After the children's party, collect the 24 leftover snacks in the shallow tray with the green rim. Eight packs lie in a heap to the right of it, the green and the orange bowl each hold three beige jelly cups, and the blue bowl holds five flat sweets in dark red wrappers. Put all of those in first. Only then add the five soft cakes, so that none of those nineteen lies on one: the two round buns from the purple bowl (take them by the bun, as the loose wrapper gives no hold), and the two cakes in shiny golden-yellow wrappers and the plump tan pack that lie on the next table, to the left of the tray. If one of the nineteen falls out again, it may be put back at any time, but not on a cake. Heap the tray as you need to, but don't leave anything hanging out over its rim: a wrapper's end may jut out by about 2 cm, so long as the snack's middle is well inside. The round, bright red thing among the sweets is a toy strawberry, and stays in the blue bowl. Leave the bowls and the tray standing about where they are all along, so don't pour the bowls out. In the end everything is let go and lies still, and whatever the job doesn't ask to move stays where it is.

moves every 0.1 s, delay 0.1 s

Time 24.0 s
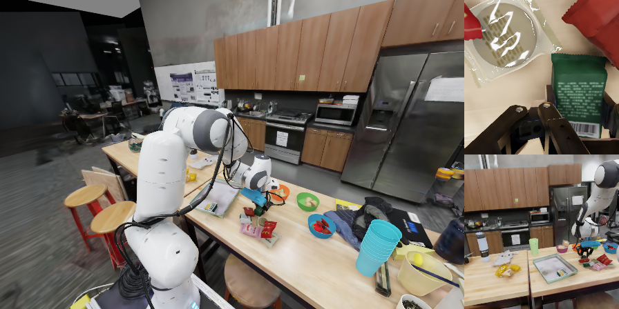C526 R529678420500600500432500573040e471533358

R500494498
R499487497
R498465496
R497444496
R496426495
R496415494
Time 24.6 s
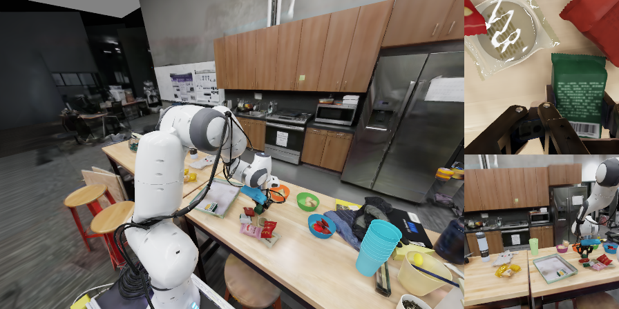C526 R530670421500600501432499573040e468530354

R497433493
R498456492
R499478493
R499491493497501500490
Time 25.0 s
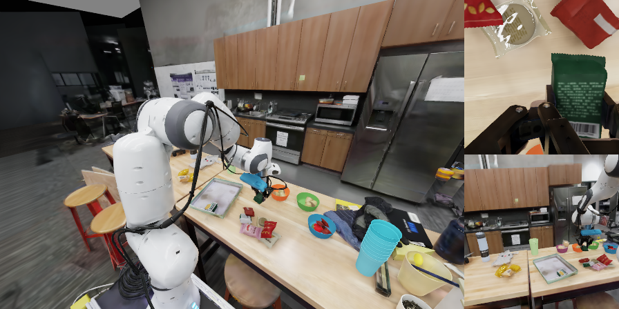C526 R529655421500600502431498572040e462526346

R499495493497501501490
R499495494497501501490
R500494496
R501493498
